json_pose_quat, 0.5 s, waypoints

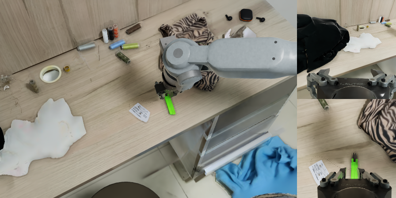R 541 -213 39, 23 -5 -97, -23 -97 -1, 28. L 296 440 204, 74 -33 -59, -40 -92 2, 101. Camera 85 102 977, 44 -24 -87, -48 -88 0
{"right": {"position": [0.541, -0.213, 0.039], "rotation": [0.009, 0.987, -0.115, 0.116], "gripper": 0.028}, "left": {"position": [0.296, 0.440, 0.204], "rotation": [0.101, 0.873, -0.177, 0.443], "gripper": 0.101}}

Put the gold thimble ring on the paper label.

{"right": {"position": [0.692, -0.083, 0.044], "rotation": [-0.028, 0.970, 0.037, 0.240]}}
